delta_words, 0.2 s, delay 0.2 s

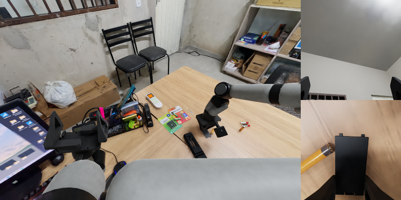R 280 587 352, 4 100 -7, -96 2 -27, 31. L -180 230 175, 18 -95 26, 95 23 19, 89. Base. Camera 602, -2 72 70, 100 2 0

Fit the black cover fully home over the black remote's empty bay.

R left 3 up 1 near 1 tipleft 1 close 7 L right 0 tipaway 0 B500500500
